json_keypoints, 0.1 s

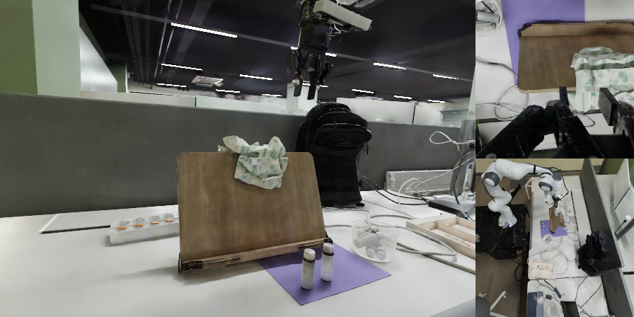R 550 -98 415, -1 12 -99, 5 99 12, 38. Camera 40 293 311, 92 -38 -11, -38 -92 4
{"arm": {"points": [551.3, -112.8, 534.5, 548.5, -126.7, 411.9, 551.2, -69.0, 419.1]}}

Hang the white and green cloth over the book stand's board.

{"arm": {"points": [536.0, -112.2, 535.7, 535.3, -124.3, 412.8, 536.8, -66.9, 420.9]}}
